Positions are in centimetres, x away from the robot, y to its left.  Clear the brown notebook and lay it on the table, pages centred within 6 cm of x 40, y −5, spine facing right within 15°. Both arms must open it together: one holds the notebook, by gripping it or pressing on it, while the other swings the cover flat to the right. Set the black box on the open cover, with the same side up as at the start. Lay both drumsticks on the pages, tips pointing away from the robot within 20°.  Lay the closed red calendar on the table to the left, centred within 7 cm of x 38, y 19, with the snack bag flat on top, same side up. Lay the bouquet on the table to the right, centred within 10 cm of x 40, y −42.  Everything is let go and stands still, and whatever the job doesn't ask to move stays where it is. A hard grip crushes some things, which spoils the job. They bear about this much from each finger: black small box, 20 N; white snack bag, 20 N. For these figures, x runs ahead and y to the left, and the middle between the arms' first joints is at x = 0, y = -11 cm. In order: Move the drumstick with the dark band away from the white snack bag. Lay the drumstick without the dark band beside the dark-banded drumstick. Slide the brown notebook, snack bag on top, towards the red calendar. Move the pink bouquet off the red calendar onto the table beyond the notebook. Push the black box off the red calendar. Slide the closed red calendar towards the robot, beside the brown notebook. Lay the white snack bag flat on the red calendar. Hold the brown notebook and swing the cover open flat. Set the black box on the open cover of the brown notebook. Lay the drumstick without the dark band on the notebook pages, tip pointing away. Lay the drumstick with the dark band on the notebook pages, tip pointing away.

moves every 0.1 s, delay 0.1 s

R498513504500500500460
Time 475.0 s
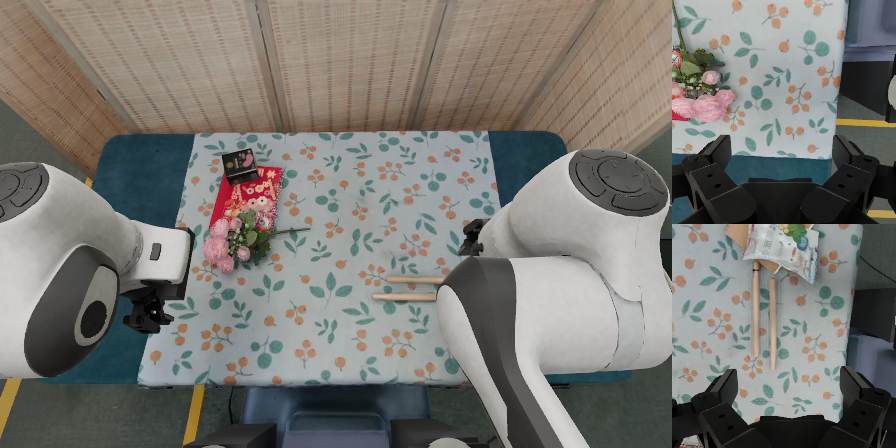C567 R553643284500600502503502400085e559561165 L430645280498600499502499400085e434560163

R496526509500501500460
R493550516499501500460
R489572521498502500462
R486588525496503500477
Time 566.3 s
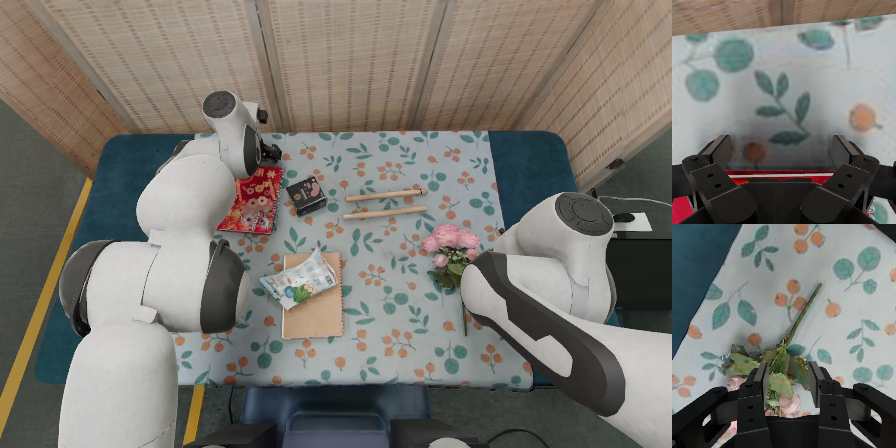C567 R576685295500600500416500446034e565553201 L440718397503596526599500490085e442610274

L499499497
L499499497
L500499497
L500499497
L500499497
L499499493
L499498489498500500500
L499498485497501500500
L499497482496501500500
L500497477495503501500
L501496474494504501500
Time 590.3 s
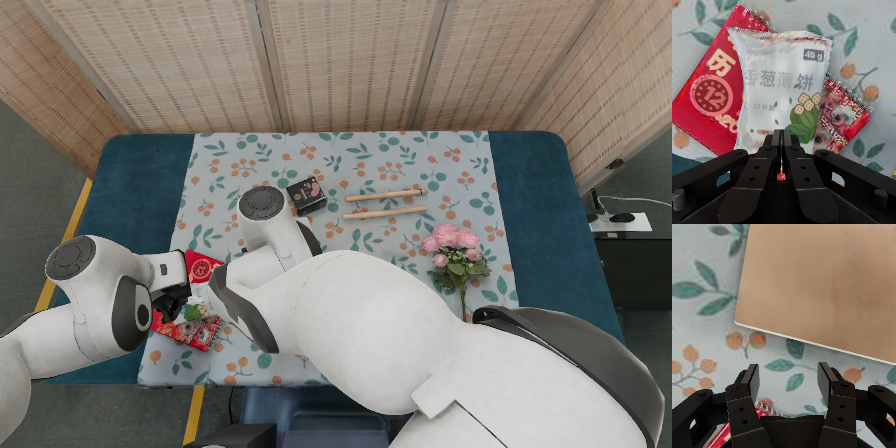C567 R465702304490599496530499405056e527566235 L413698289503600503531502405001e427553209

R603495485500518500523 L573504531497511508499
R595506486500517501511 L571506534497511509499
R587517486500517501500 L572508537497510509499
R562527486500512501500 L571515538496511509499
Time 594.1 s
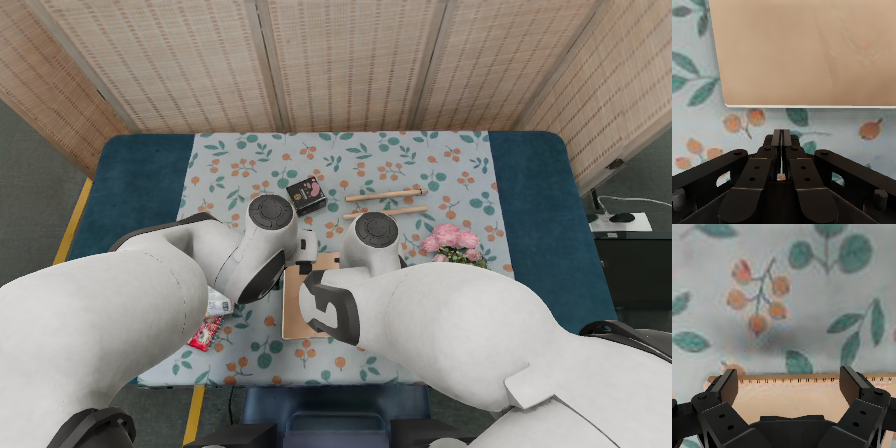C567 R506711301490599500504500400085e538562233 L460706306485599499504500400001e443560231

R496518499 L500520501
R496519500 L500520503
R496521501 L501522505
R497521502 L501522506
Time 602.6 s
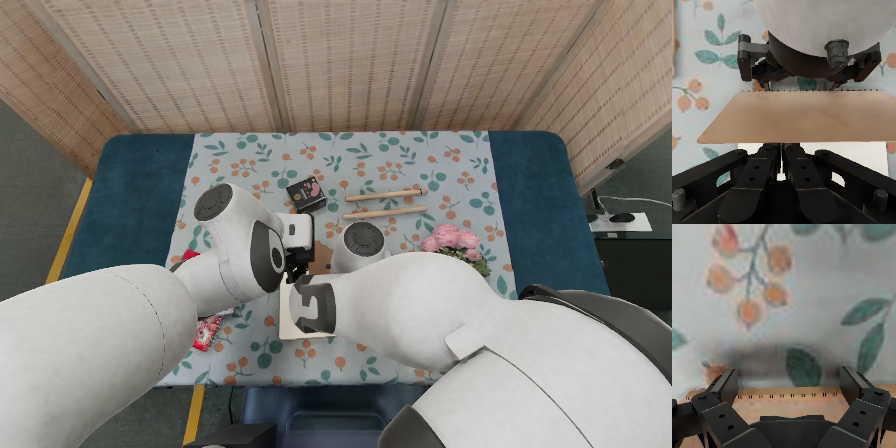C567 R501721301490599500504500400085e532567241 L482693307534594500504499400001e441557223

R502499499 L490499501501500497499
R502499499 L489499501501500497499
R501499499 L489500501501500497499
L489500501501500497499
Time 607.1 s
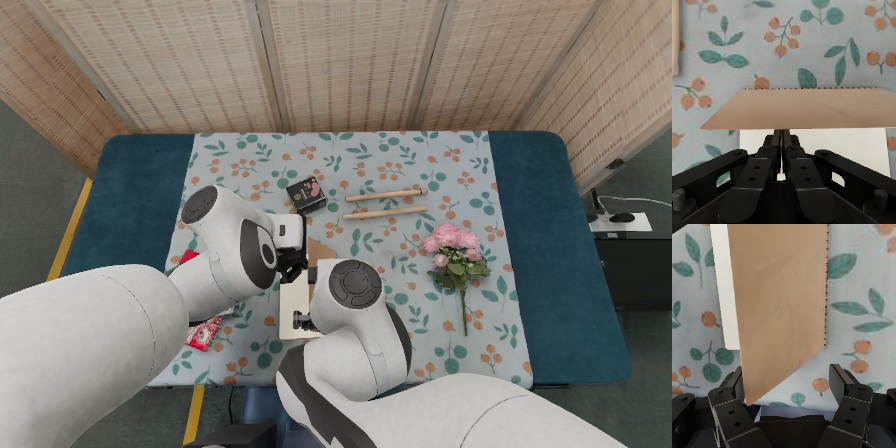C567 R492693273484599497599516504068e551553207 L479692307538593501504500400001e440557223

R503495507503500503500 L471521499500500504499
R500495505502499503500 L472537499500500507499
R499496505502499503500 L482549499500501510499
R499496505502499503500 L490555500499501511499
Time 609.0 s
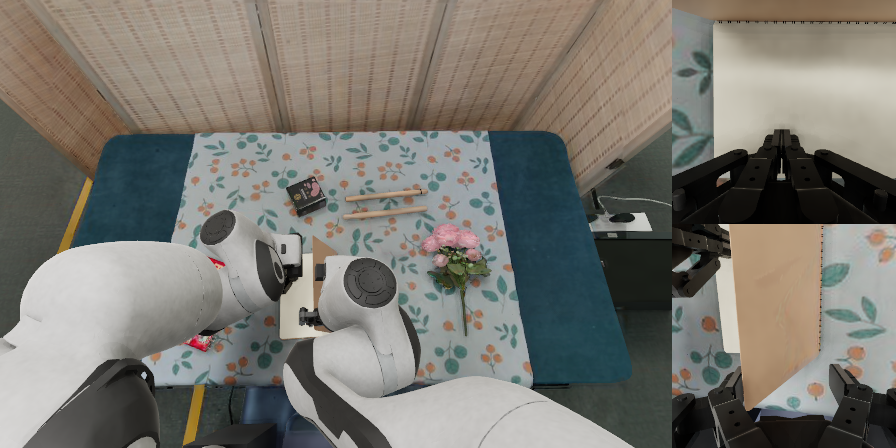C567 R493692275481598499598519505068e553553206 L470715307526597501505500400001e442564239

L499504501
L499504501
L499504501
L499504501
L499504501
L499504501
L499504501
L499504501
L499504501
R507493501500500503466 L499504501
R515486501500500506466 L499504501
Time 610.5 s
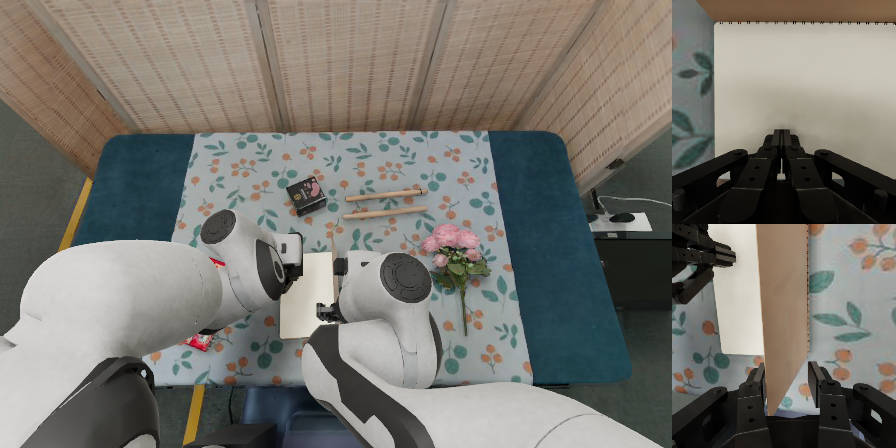C567 R503689277473596500596527503034e560552202 L470715307526597501505500400001e442564239

R531499495499498518500 L499504501
R533509495498498522500 L499504501
R535517496498498523500 L499504501
R523515496499497517500 L499504501
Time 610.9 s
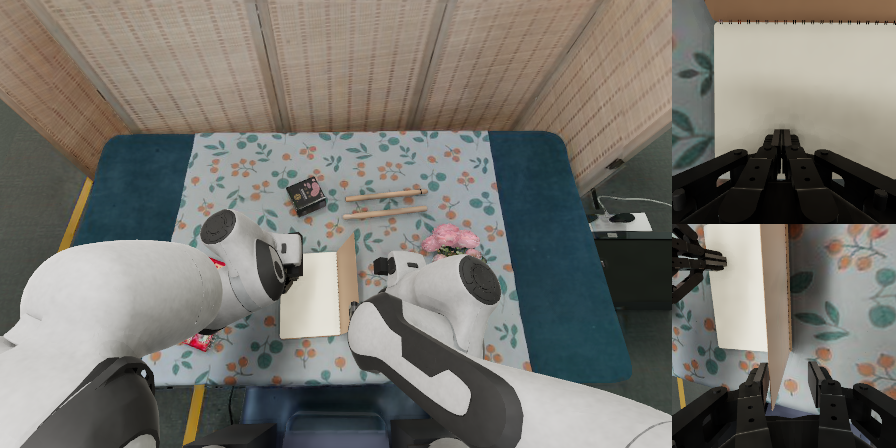C567 R514690276454589499589546502034e568553200 L470715307526597501505500400001e442564239

R522519499499497515500 L499504501
R521524501499497513500 L499504501
R518524502499497510500 L499504501
R523531506499498507500 L499504501
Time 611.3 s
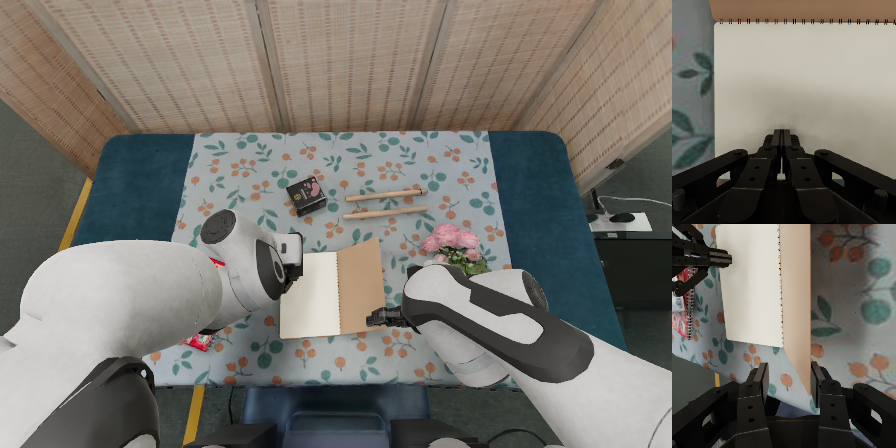C567 R520693275440580500580560503034e571553204 L470715307526597501505500400001e442564239

R525536509498497506500 L499504501
R523537510498497505500 L499504501
R524538511498497504500 L499504501
R523536511498496501500 L499504501
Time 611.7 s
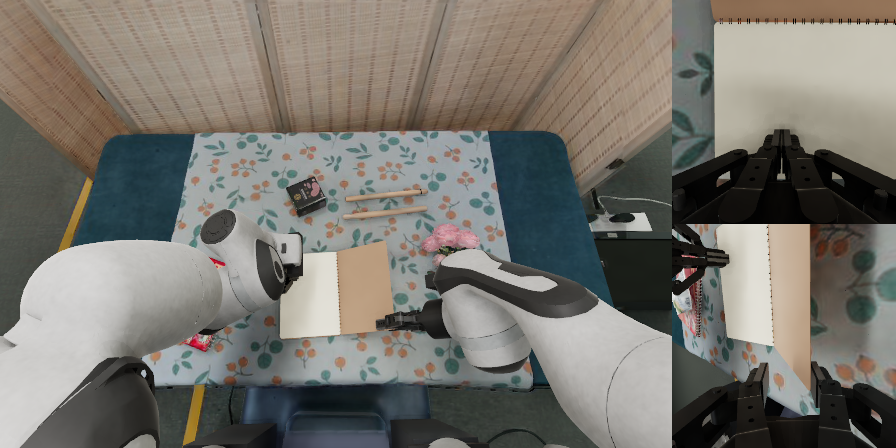C567 R526701274430571500571570502034e563554216 L470715307526597501505500400001e442564239

R521534510499496501500 L499504501
R519529509499497500500 L499504501
R518526508 L499504501
R518520507 L499504501
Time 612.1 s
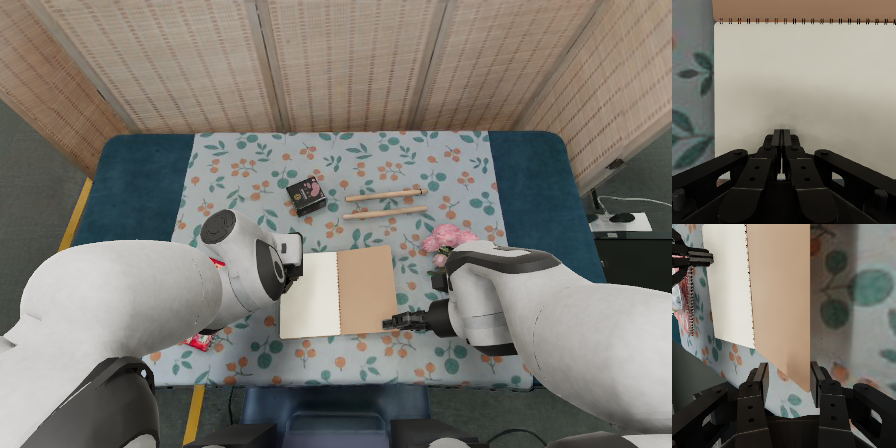C567 R529707275428570498570572502034e553557227 L470715307526597501505500400001e442564239

R517515507e486512525 L499504501
R516512507 L499504501
R515509507 L499504501
R515508506 L499504501
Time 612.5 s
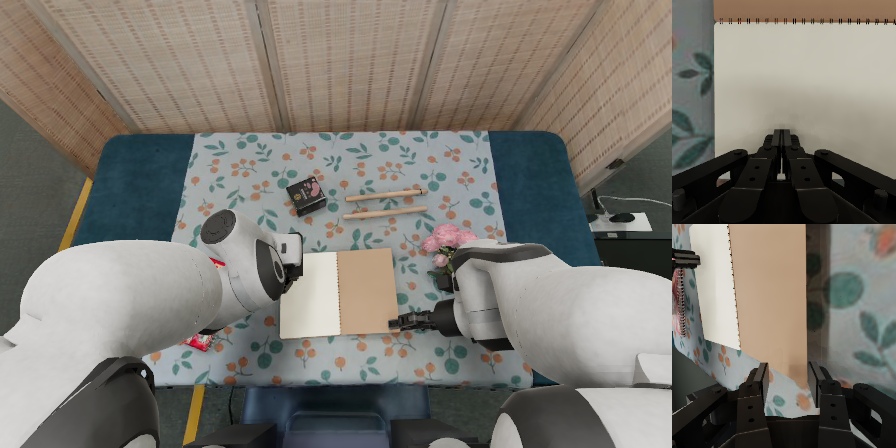C567 R533710276429570499570571502034e550559233 L470715307526597501505500400001e442564239

R515507504500497499500 L499504501
R512508503500496499500 L499504501
R510508502499496498500 L499504501
R509508501499496498500 L499504501
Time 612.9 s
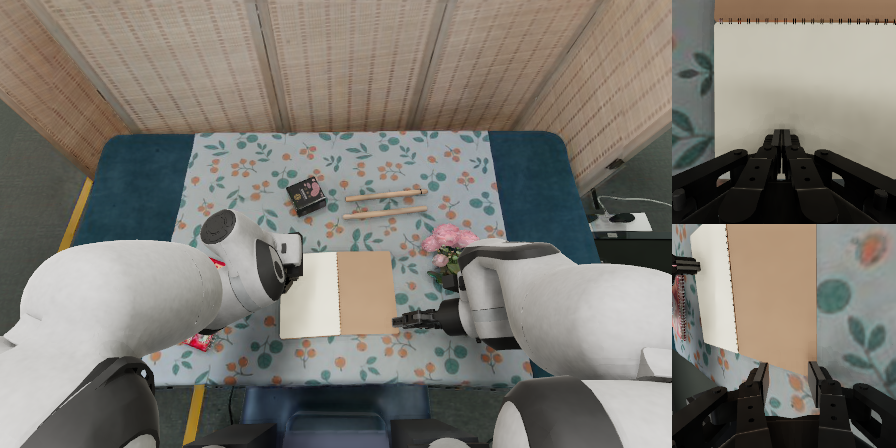C567 R535710277428570500570572502034e550559233 L470715307526597501505500400001e442564239

R508508501499496498500 L499504501
R508507501499496498500 L499504501
R508507501499496498500 L499504501
R507507501499496499500 L499504501
R506506500499497499500 L499504501
R504504500 L499504501
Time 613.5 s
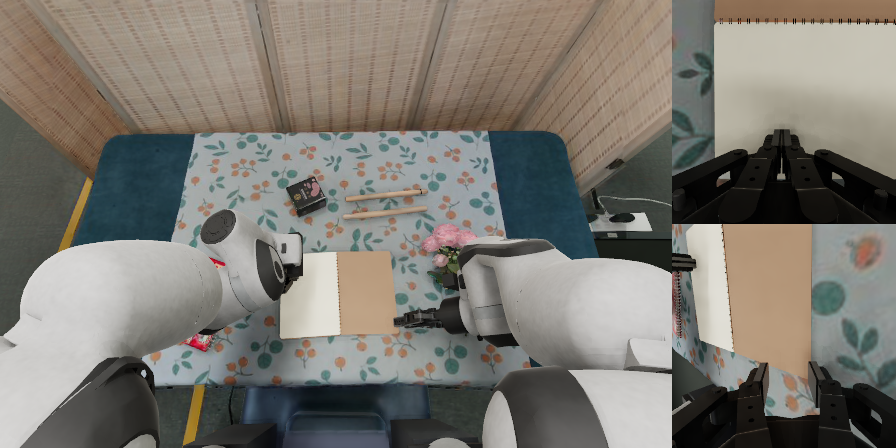C567 R536711277429570498570571503034e549560235 L470715307526597501505500400001e442564239

R503502500 L499504501
L499504501
R499497500 L499504501
R498496500 L499504501
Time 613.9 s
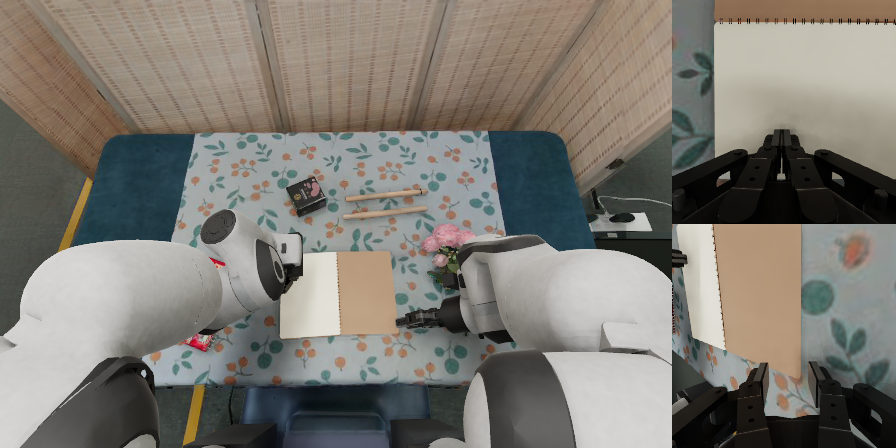C567 R537713277430571496571570504034e548562237 L470715307526597501505500400001e442564239

R498496500 L499504501
R498496500 L499504501
R498496500 L499504501
R498496500 L499504501
R498496500 L499504501
R498497500 L499504501
R498497499 L499504501
R498498498 L499504501
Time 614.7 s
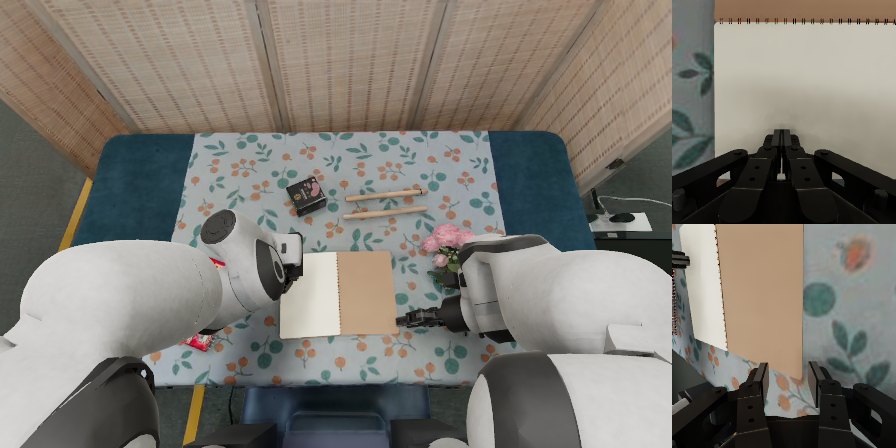C567 R537712278429571497571571504034e548561237 L470715307526597501505500400001e442564239

R499500498 L499504501
R500500498 L499504501
R500501498 L499504501
L499504501
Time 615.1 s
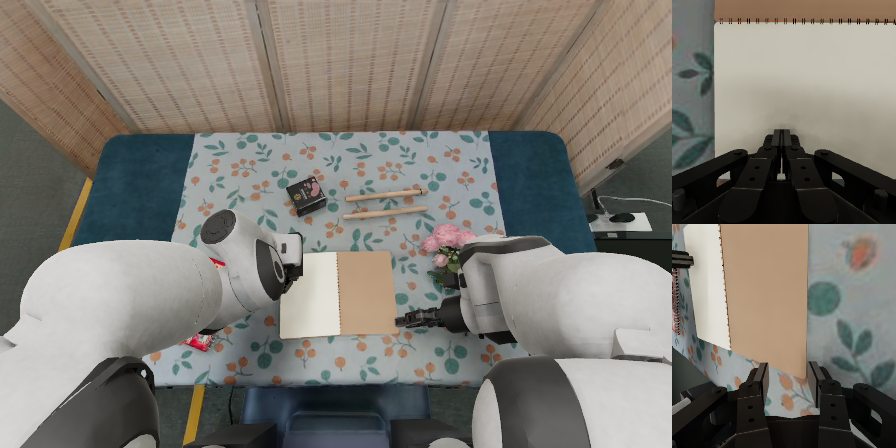C567 R537711277429570497570571504034e548561236 L470715307526597501505500400001e442564239

L499504501
L499504501
L499504501
L499504501
L499504501
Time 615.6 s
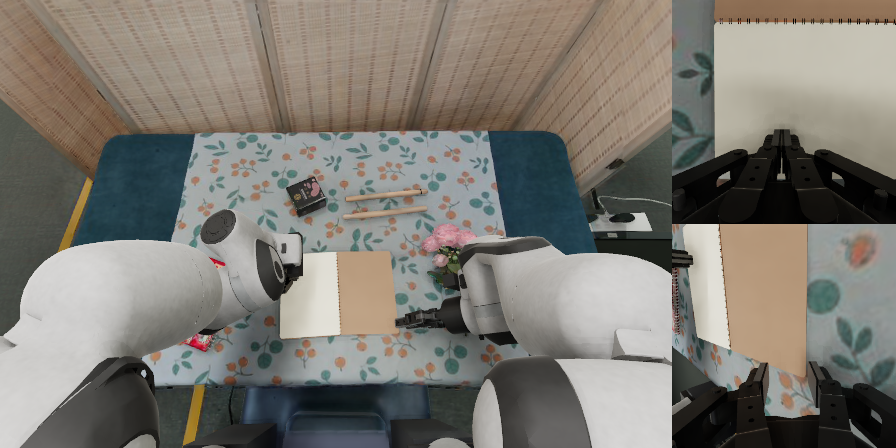C567 R537712277429571497570571504034e549561236 L470715307526597501505500400001e442564239

L499504501
L499504501
L499504501
R503487501 L499491501
R507475501 L499478501
R504461511498505498466 L498457508501498500499
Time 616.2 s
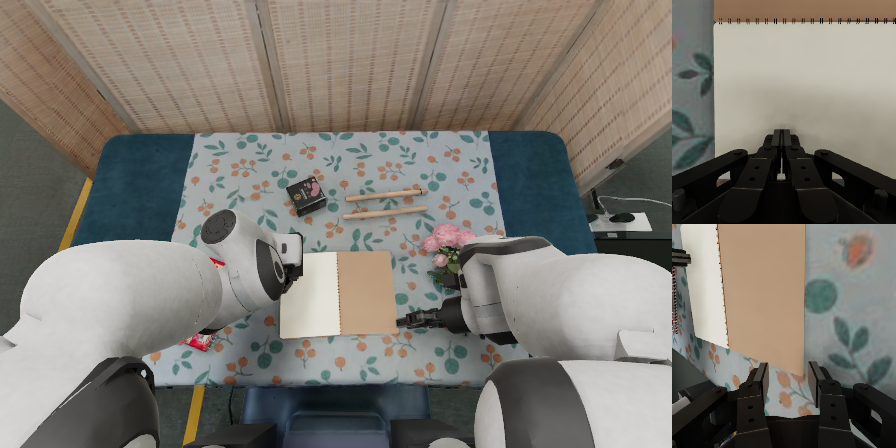C567 R538711277430571495571570504034e550560234 L470715307526597501504500400001e442564238

R497451521498511497466 L496438513502495499499
R479459543495518495466 L489440536506488497499
R463471559493523494481 L484451555510482495499
R456487570490523493500 L480469569512479495499
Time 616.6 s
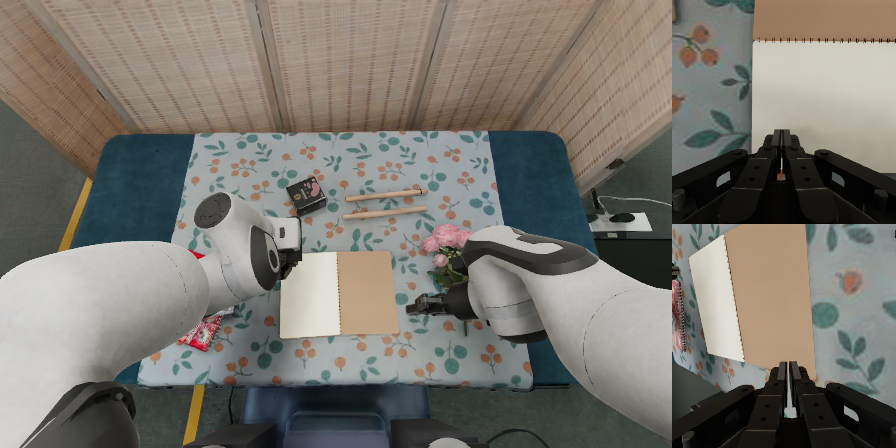C567 R538700285434575501575566492003e559555223 L470704316526596507509505401001e441562235

R455502577487521490500 L479486578512478494499
R457512582486520489500 L480498581511478495499
R460520586485520487500 L483504584511479495499
R462525588485521488499 L488505571510483496499
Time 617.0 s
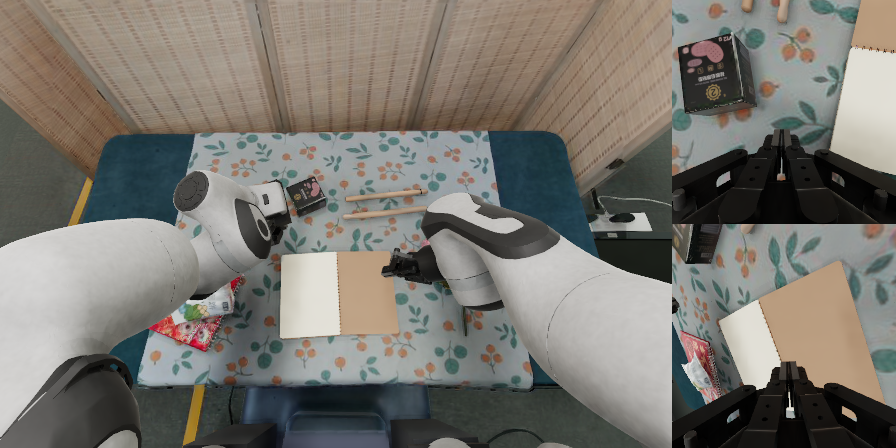C567 R523692308440579508573559465002e552557225 L462698341526592528532519407001e439565240

R462527589484521489499e428541561 L493503557508486496499
R462527590484521491499e434547561 L498499535505491497499
R461526590483521493499 L501493518503495497499
R462525588482521495499 L502489508502496497499
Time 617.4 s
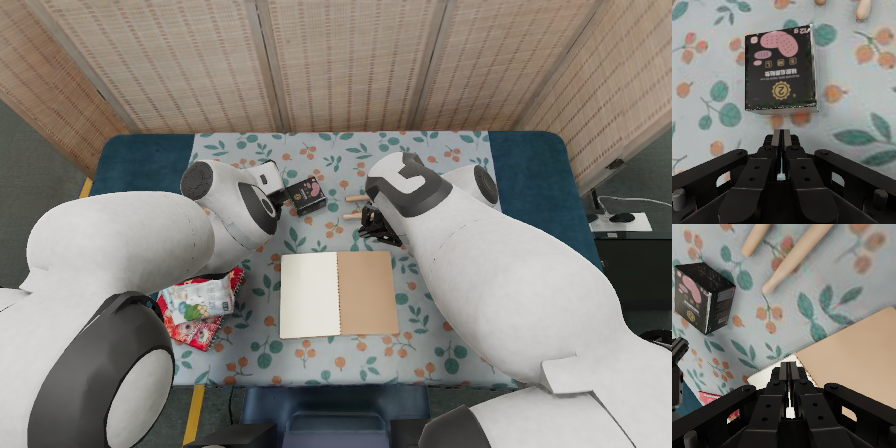C567 R510693333449585510566547441002e535565237 L460702354524590536540524412001e439572250

R463525587481521496499 L502487502501497497499
R463526585481520497499 L501486501501497498499
R463527583482519497499 L501487500501498498499
R469529568484514497499 L501488499
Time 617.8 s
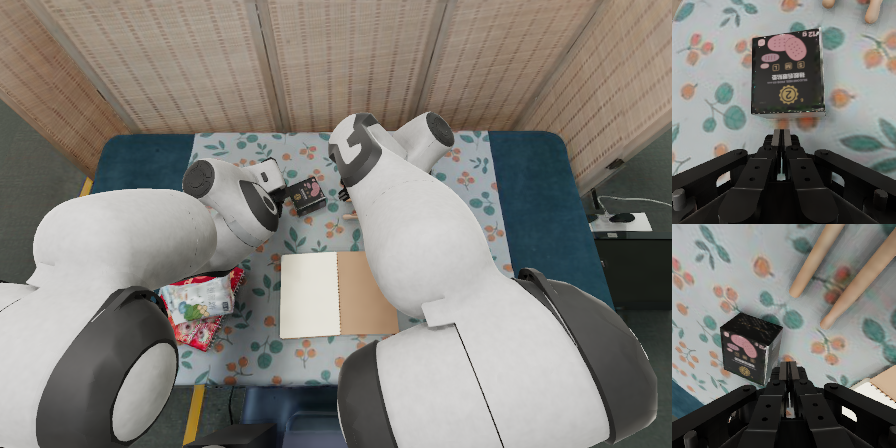C567 R500693354452587509552536423002e525576248 L460702355524590537542524412001e439573250

R475530554487510497499e489560547 L501489498
R484529532490505498499e496545534 L500492497
R491526516493502499499 L500496495
R496522505494499500499 L500500494
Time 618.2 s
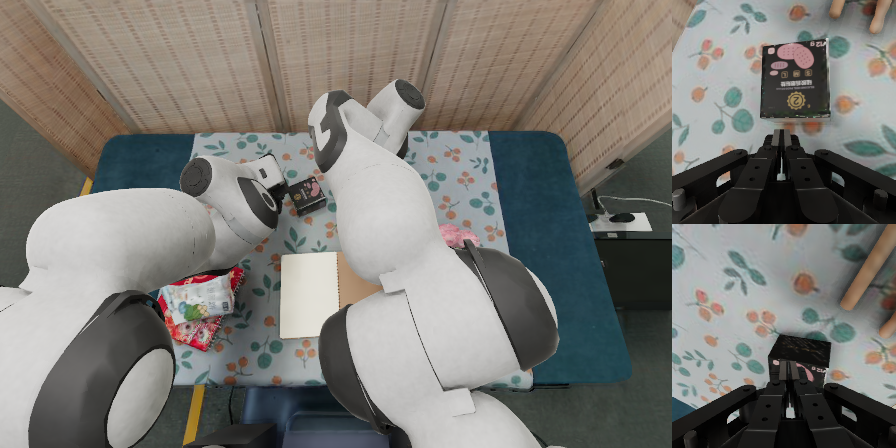C567 R493695371456589507542528414002e521588258 L460699357525589539543525414001e439572249

R497519499495498501499 L500502493
R497518497495498501499 L500502495
R496518497495498500499 L500501497
R497517498496498500499
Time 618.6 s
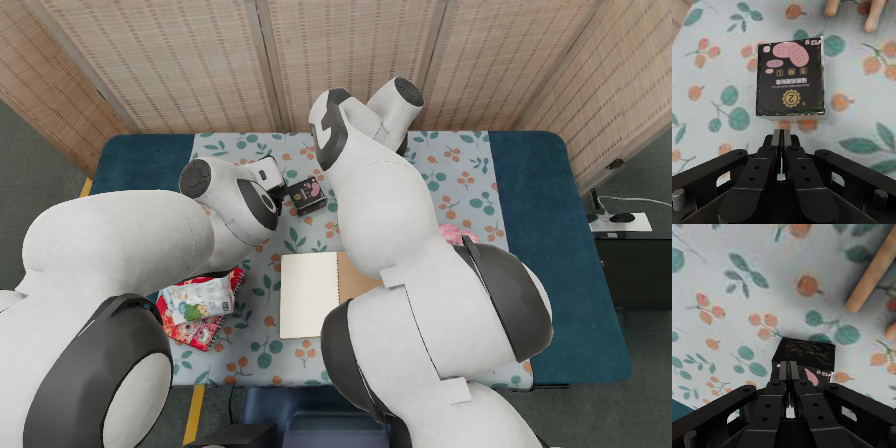C567 R493696371455589506542527413002e521590259 L460699355525589538543525413001e439571249

R498514501
R499509502
R499503502
R499497501
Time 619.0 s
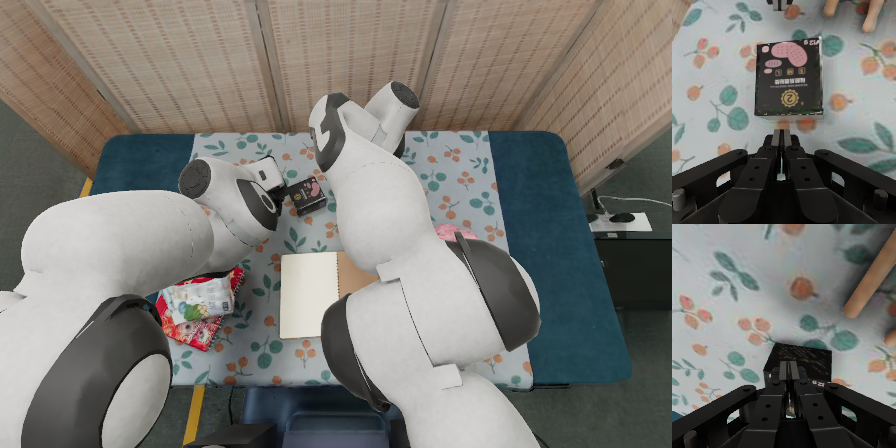C567 R493701371455589502543524413002e521593262 L460699355525589537543524413001e439571249

R499495500
R500495499
R501496497
R501497497
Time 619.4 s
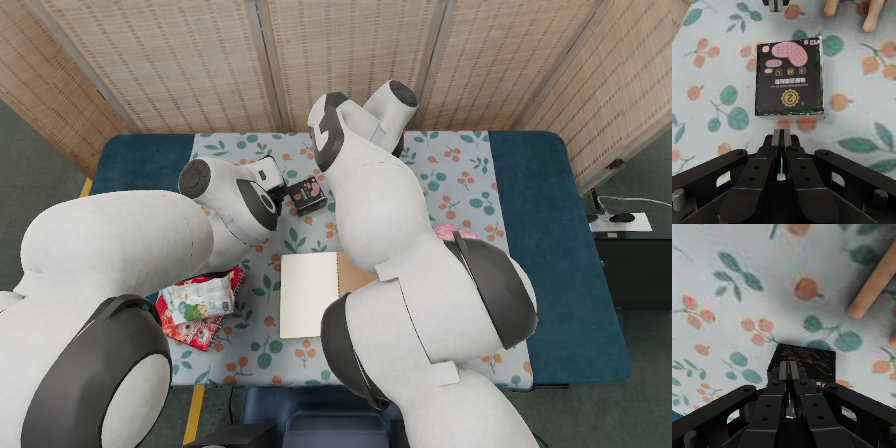C567 R492701372455589503543524413002e521594262 L460699355525589537543524413001e439571249

R501497497
R501497497
R501497497
R501498496
R501499496
R501500496
R501501497
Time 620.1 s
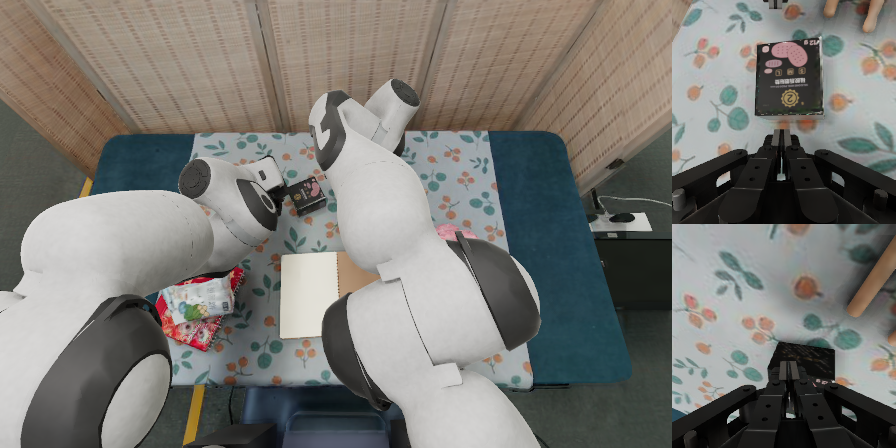C567 R492700371455589503543524413002e521593262 L460699355525589537543524413001e439571249

hold
hold
hold
hold
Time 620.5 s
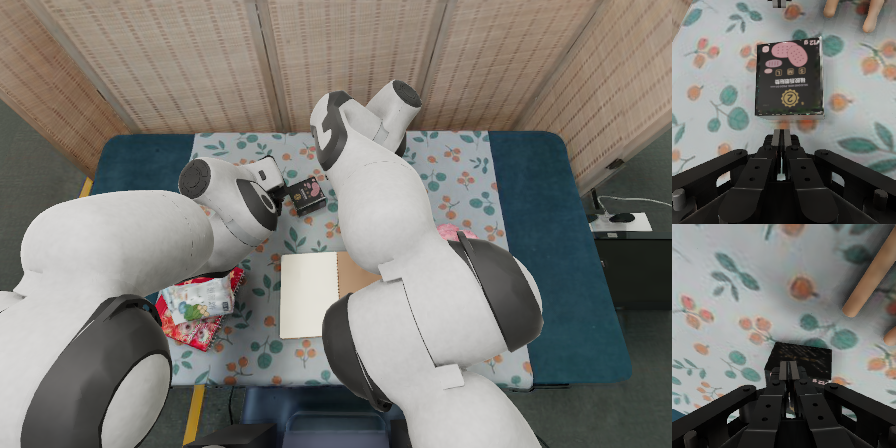C567 R493700371455589502543524413002e521593261 L460699355525589537543524413001e439571249

hold
hold
hold
hold
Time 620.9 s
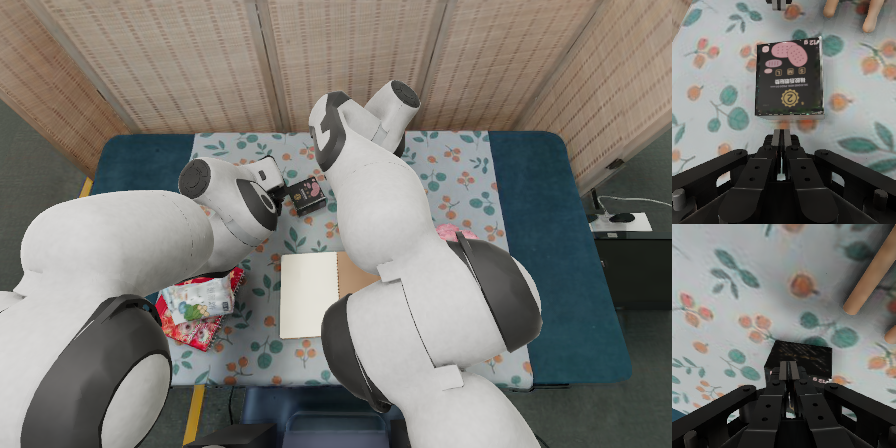C567 R492700370455589502543524413002e521593261 L460699355525589537543524413001e439571249

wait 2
R501510501 L500510501
R501519500501501500499 L501518502
R500524500501502500499 L501524502500501500499
R498522502 L500523503
R495522504 L499523506
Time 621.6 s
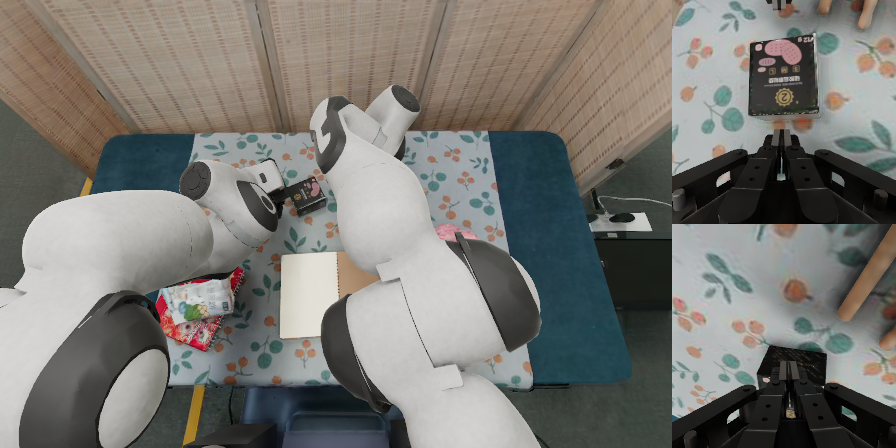C567 R493703369456590502543523413002e521593261 L461702354526589536541524412001e438572250

R494520506 L500520508
R494519507 L501518509
R495518507 L501517509
R495515508 L501515509
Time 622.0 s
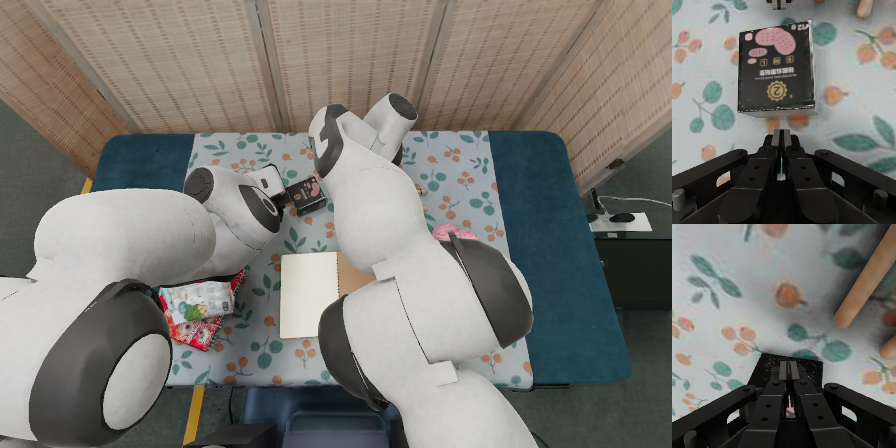C567 R493707368456590502543523413002e520595262 L461706353526590536541523412001e437574252

R494514508 L501515509
R493514508 L502514509
R493515508 L502515508
R493514508 L502513508
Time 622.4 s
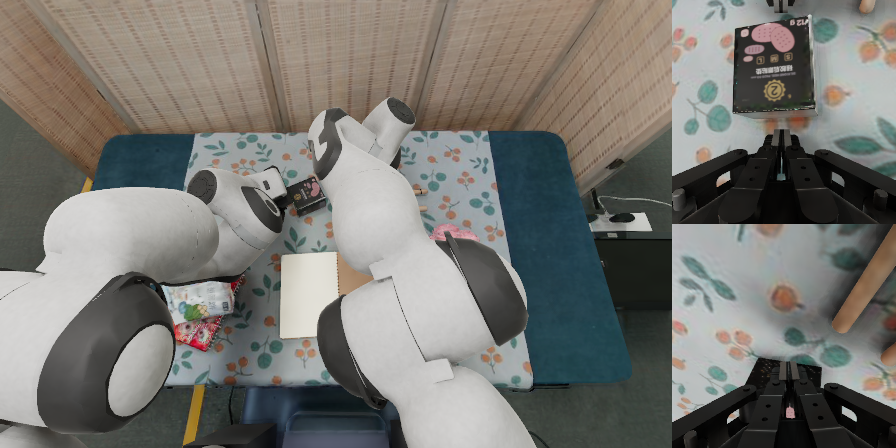C567 R493709368457590502543523413002e520596262 L461709354526590536541523412001e437576254

R494512509 L501511508
R495509509 L500509508
R495507510 L499507507
R495506510 L499506507
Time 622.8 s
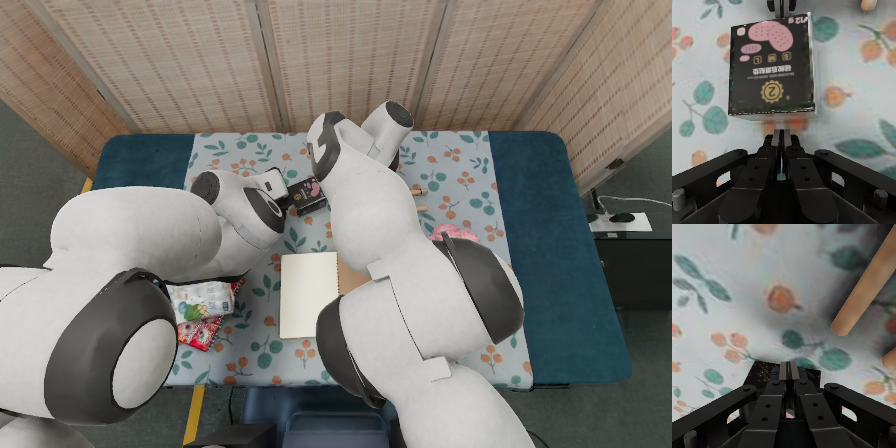C567 R492711367457590502543523413002e519597263 L462710354526590536541523412001e437577256

R495506510 L499506506
R496506509 L500506505
R497505508 L501505504
R498503506 L501503503
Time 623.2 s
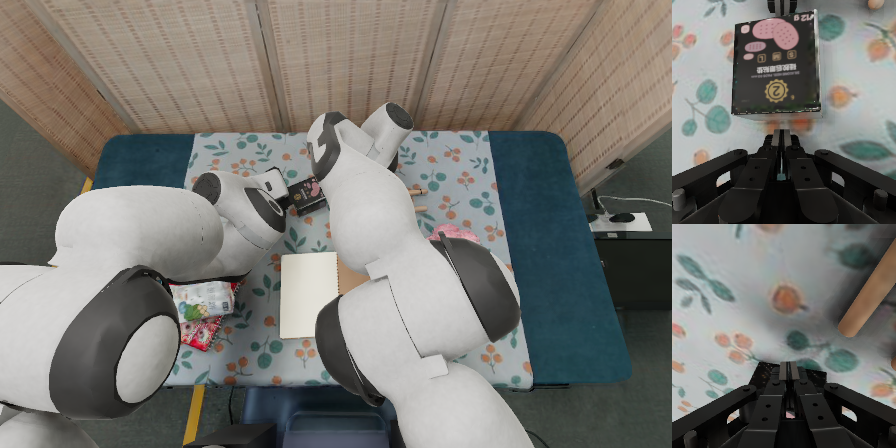C567 R491712369455589503542524413002e519598263 L461711355526589537542524412001e437578256

R500501504
hold
R500498500 L500498499
R500498498 L500498498
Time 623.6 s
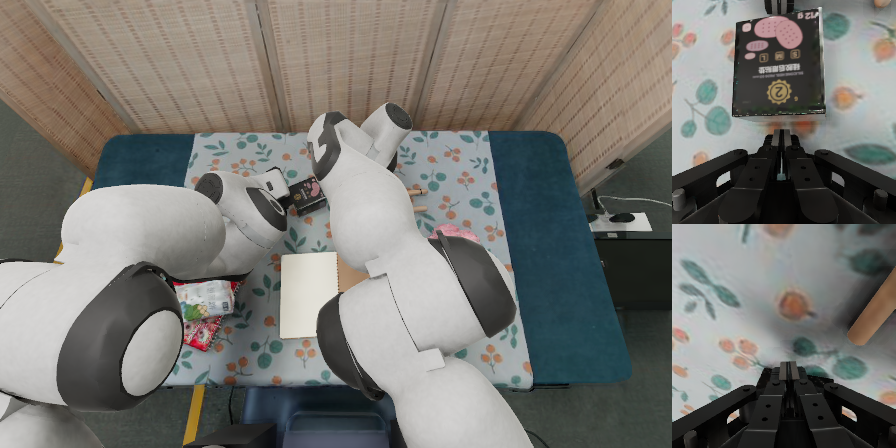C567 R491713371455589504542525413002e519599264 L462712356526589537542524413001e437579257

R499498497 L500498498
R499498497 L500498498
R500498497 L500498498
R500498497 L500498498
R500498497 L500498498
R500498497 L500498498
R497498496 L503498499
R494498495 L506498501
R491498493 L509498502
R489498492 L510498504
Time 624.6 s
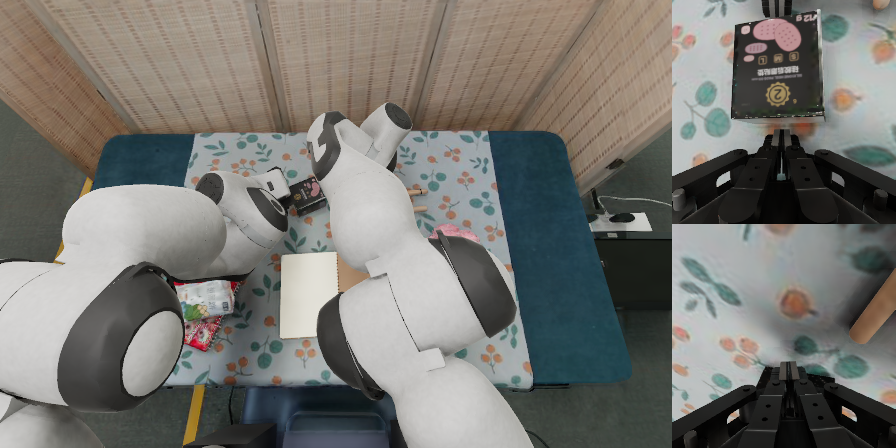C567 R491713370455589504542525413002e519599264 L462712356526589537542524412001e437579257

R489498492 L510498506
R489498492 L509499507
R491498492 L507499507
R492498492 L508499506
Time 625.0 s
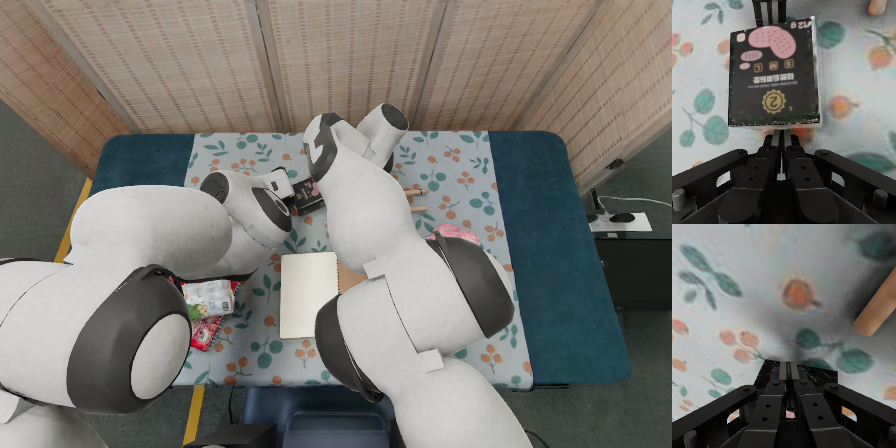C567 R489713370455589504543525413002e519599264 L464712356525589537540525412001e439579257

R492493491 L508494506
R492488491 L508489506
R492482491 L508483505
R493479491 L509478505
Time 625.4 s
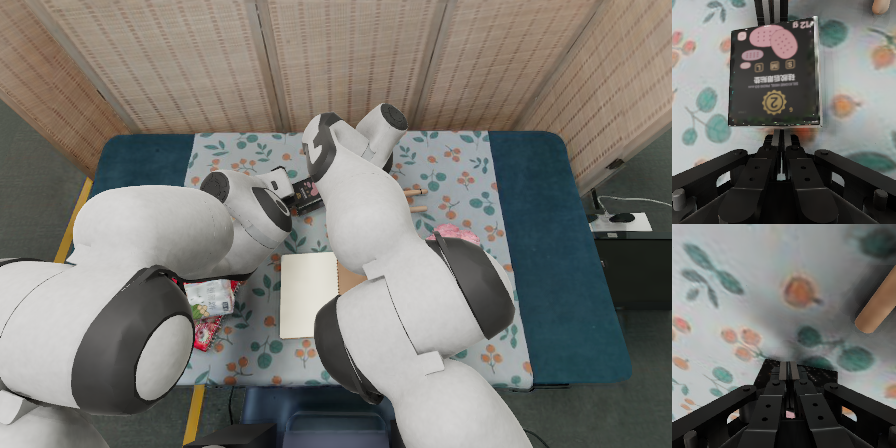C567 R488711370455589505542526413002e519598263 L463711357524589538541526413001e440579257

R494479491 L511477503
R494481489497500499499 L511478501
R494488488497500499499 L511484499
R493494486496499498499 L511489498
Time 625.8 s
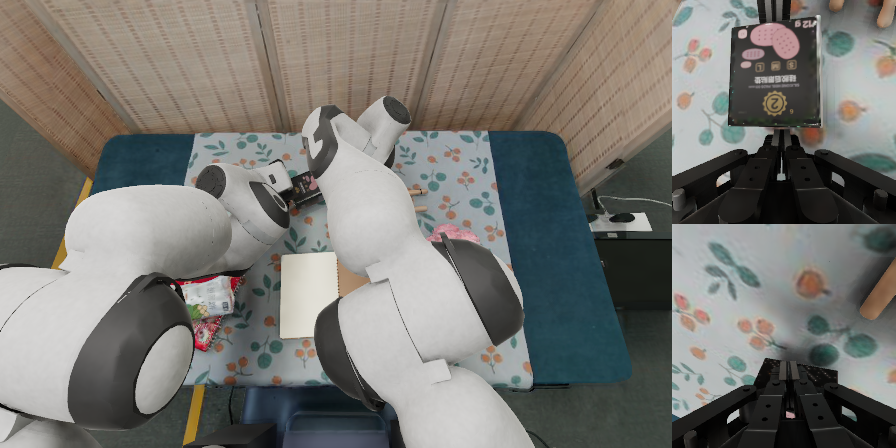C567 R488706371454588507541528413002e519596262 L463706358524589539542527413001e441577255

R494499486496499498499 L511494497497500499499
R494501486496499498499 L511496498497500499499
R494501486496499498499 L511496498
R494500487496499498499 L511495499
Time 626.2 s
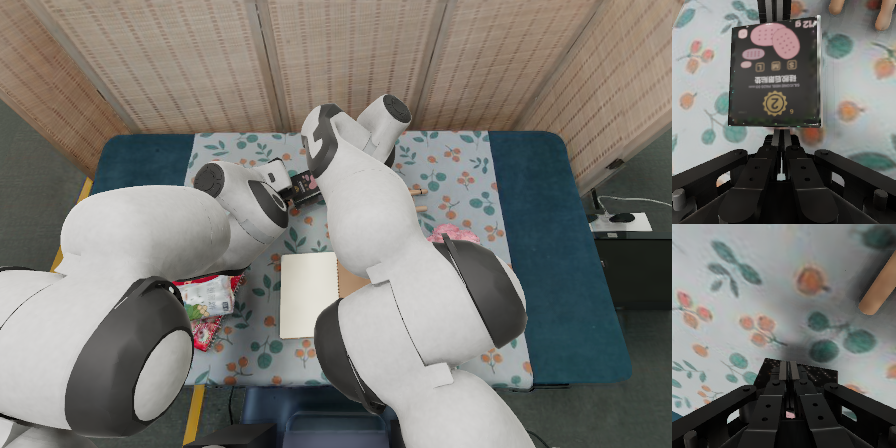C567 R488705371454589507541528413002e519595261 L463705358524589538542526413001e441576254

R493499488496499499499 L511495499
R492498490497499500499 L509494501
R492499490497498501499 L509495501
R492499491497498501499 L509495502
